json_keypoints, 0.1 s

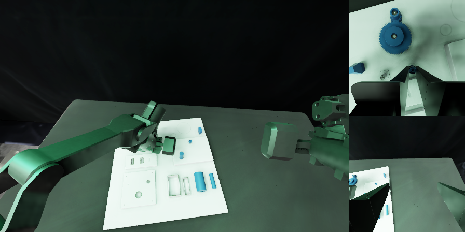R 347 -250 284, 76 1 -65, -1 -100 -2, 86. L 413 101 34, 32 -2 -95, -6 -100 0, 9. Camera 151 -14 558, 63 6 -78, 9 -100 -1
{"right": {"points": [256.1, -250.2, 362.1, 347.1, -196.6, 284.4, 346.4, -302.4, 282.7]}, "left": {"points": [375.2, 102.7, 148.0, 412.4, 86.5, 34.1, 414.0, 115.3, 34.2]}}

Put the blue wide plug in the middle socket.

{"right": {"points": [256.1, -250.2, 362.2, 347.1, -196.6, 284.5, 346.4, -302.4, 282.8]}, "left": {"points": [368.4, 132.1, 164.2, 406.4, 119.8, 50.5, 407.6, 140.7, 50.6]}}
